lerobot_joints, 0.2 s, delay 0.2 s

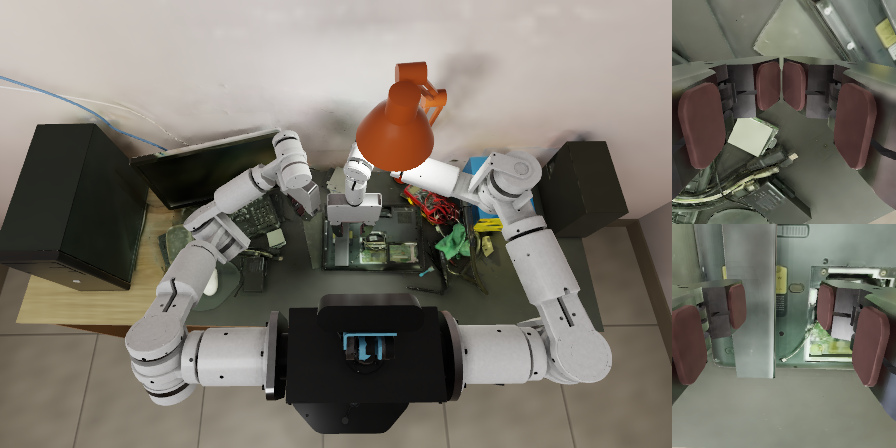R joints 3 105 0 -54 91 91 69, 430 -1 99, 4 0 -100, -4 -100 0, 72. L joints -145 -93 147 -91 -51 118 -31, 496 167 105, 0 0 -100, -69 -73 0, 17. Camera -47 45 1338, 38 1 -93, -1 -100 -1
{"right_j1.pos": 3.3, "right_j2.pos": 104.8, "right_j3.pos": 0.4, "right_j4.pos": -53.5, "right_j5.pos": 90.8, "right_j6.pos": 90.6, "right_j7.pos": 68.8, "right_grip.pos": 71, "left_j1.pos": -145.2, "left_j2.pos": -92.7, "left_j3.pos": 147.1, "left_j4.pos": -91.1, "left_j5.pos": -50.7, "left_j6.pos": 118.2, "left_j7.pos": -31.4, "left_grip.pos": 17}

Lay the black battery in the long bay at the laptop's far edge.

{"right_j1.pos": 0.9, "right_j2.pos": 110.4, "right_j3.pos": 2.0, "right_j4.pos": -46.4, "right_j5.pos": 87.3, "right_j6.pos": 90.9, "right_j7.pos": 67.5, "right_grip.pos": 70, "left_j1.pos": -146.2, "left_j2.pos": -89.4, "left_j3.pos": 143.4, "left_j4.pos": -89.8, "left_j5.pos": -50.8, "left_j6.pos": 119.0, "left_j7.pos": -16.0, "left_grip.pos": 18}
